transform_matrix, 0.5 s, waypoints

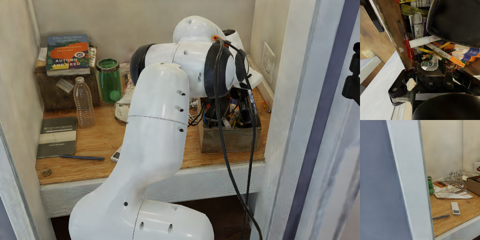R 651 -352 86, -4 -30 -95, 99 -10 -1, 71. Camera -445 -40 961, 78 -5 -62, -7 -100 0
matrix: 0.093 0.995 -0.039 0.651 0.949 -0.101 -0.300 -0.352 -0.303 -0.009 -0.953 0.086; gripper: 0.071

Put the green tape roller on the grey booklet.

matrix: 0.081 0.996 -0.029 0.652 0.951 -0.086 -0.298 -0.353 -0.300 -0.003 -0.954 0.084; gripper: 0.072
